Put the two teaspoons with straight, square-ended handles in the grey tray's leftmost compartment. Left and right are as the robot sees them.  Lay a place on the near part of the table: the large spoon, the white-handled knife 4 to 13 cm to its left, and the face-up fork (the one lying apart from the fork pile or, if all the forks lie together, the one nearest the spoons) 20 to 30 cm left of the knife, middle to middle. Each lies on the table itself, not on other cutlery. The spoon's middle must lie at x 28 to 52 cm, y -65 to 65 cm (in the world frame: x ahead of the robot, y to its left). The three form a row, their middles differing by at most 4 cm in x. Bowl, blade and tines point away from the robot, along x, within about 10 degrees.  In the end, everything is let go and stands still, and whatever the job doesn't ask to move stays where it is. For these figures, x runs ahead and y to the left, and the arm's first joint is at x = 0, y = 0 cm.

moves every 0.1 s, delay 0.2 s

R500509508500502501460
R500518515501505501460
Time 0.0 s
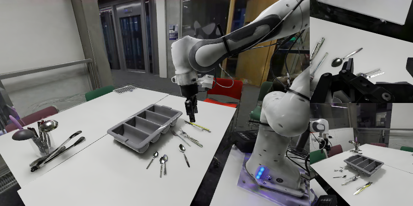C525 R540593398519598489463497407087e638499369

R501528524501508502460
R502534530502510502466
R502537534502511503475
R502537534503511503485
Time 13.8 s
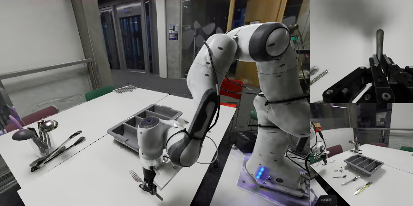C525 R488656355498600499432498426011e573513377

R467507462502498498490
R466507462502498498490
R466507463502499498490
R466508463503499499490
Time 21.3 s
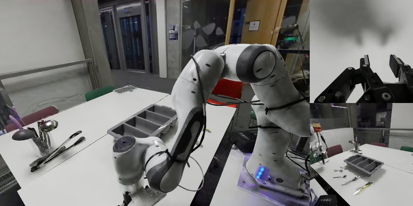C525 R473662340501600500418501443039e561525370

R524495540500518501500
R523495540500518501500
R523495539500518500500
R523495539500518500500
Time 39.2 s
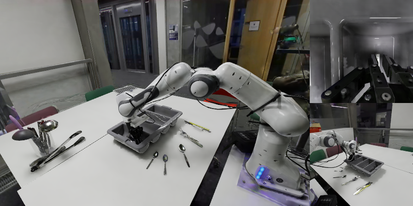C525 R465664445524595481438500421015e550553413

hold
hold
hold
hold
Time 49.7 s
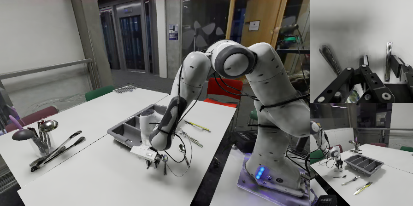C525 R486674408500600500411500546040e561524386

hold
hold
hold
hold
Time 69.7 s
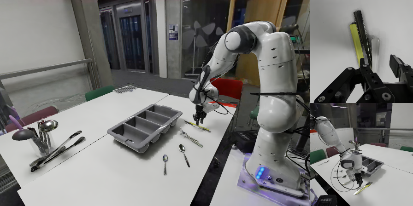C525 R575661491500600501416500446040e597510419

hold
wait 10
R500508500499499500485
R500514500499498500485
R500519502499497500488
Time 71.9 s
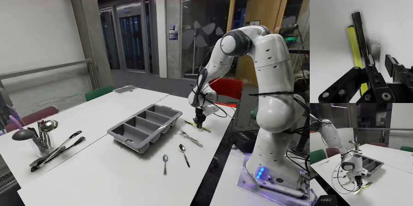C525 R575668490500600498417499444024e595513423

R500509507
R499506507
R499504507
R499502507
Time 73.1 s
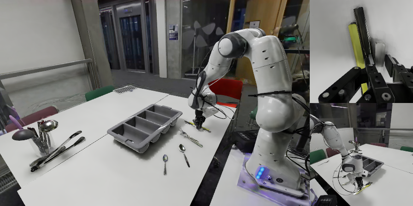C525 R575671492500600500417499444024e594515426

hold
hold
R500499499500500500475
R500498499500500500475
R500498499500500500478
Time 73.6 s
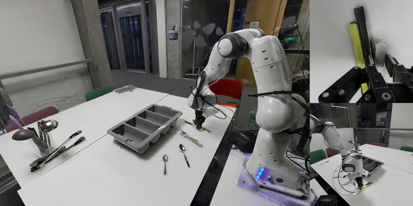C525 R575672492500600500417500444023e594516426

R500498499500500500485
R500498499500500500485
R500498499500500500485
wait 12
R501500498
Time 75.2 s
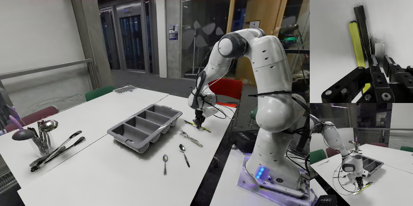C525 R575671492499600500417499444015e594515425

R501500498
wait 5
R500490500
R500479500
R506467495
R512459490500499499490
R520464478500498499490
R524473468
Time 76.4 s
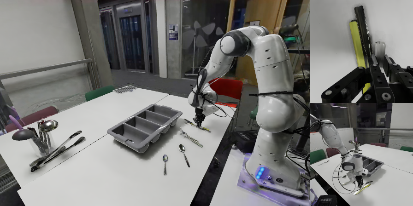C525 R575666492499600500418499443014e596513422

R515484457500498499490
R504491452
R490494452501498500490
R482495456502498500490
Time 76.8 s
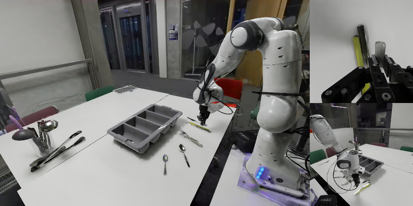C525 R580659483500600499419499441014e601506414

R478496459503498501490
R476496461503498501490
R475496462503498501490
R474496463503498501490
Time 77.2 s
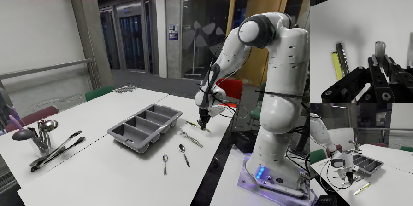C525 R575659469500600498421499439014e603503406

R473496464503498501490
R472496464503498501490
R472496464503498501490
R471496464503498501490
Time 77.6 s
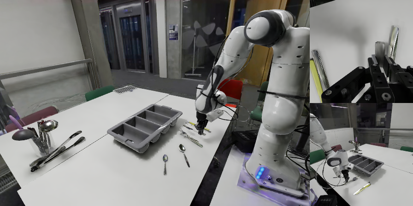C525 R567658456500600499423499436014e604501401

R471496464503498502490
R471497464503498502490
R471497463503498502490
R471497463502498502490
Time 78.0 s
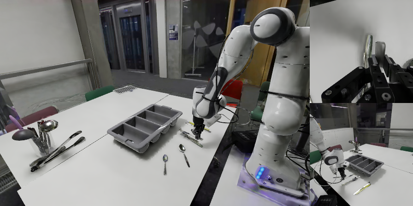C525 R559658444500600499425500434014e603500397

R470497463502498502490
R470497463502499502490
R469497463502499502490
R469497463502498502490
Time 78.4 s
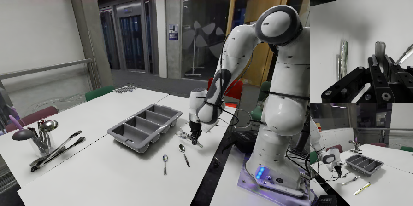C525 R551658432500600500427500431015e602500394

R469497462502498502490
R468497463502498502490
R467498463502498502490
R465498463502498502490
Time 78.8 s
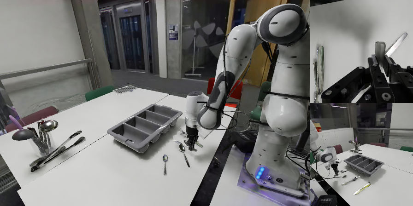C525 R543658419499600501429500429015e601500390

R464498463
R463500462501498502490
R463501461
R464503460500498500490
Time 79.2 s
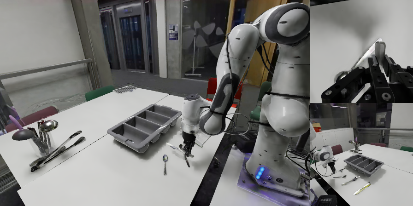C525 R535657408498600502431500427015e600500388

R464505460
R464506459500498499490
R464507459
R465507459500498498490
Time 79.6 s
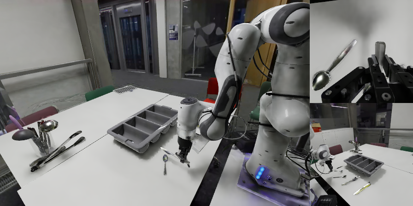C525 R527655396495600503433499426015e597500385

R465507458
R464507458500498498490
R464508458
R464508458501498498490
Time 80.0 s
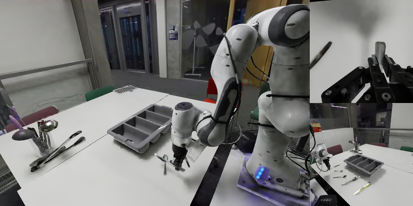C525 R518655384495600502435499424015e593502383

R465511457
R465513457501498498490
R465518458
R466522460500498498490
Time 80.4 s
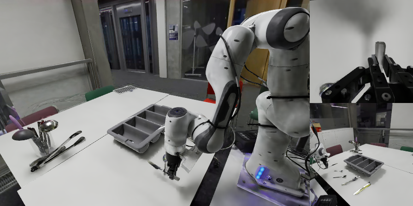C525 R510655372495600503438499422015e587504381

R473522471
R478527478
R481529484
R483529487
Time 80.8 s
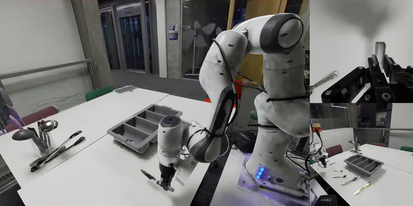C525 R503658361494600502440498420015e580508379

R484525490
R486524493
R488523495
R489522496
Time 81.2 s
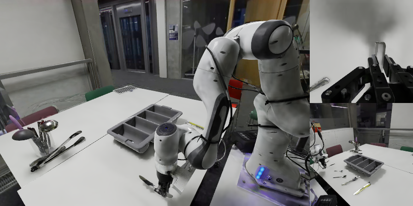C525 R501663358496600502440500420015e575511378

R489521496
R489518496
R489518496
R489518497
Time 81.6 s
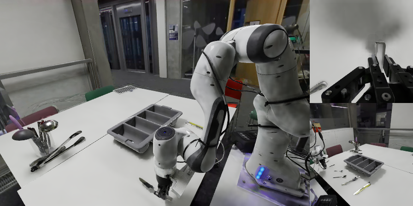C525 R501667358497600503440501420014e572513378

R489519497
R489517497
R490515496
R490512496
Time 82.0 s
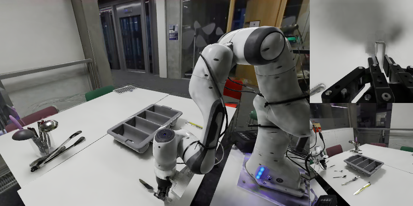C525 R501669358497600503440501420014e570515377

R490511496
R490510497
R490510497
R492510497
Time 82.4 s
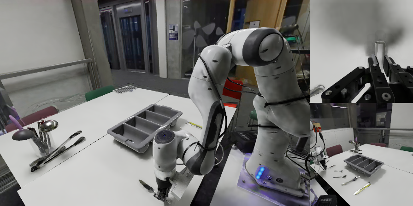C525 R500670358497600503440501420014e569516377

R494508498
R497504499
R498501500
hold
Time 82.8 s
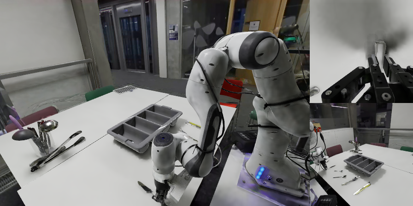C525 R498672357496600503439500420014e567517377

R501497500
R502497500
R502497500
R502497500
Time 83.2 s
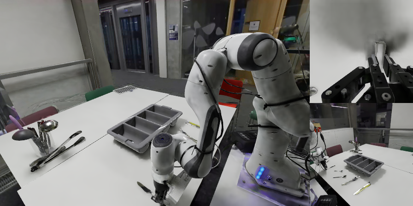C525 R497673357496600503439500421014e566518377

R502497501
R502497501
R502498501
R502497501
R502498501
R502498501
R503498501
R503499501
R502499501
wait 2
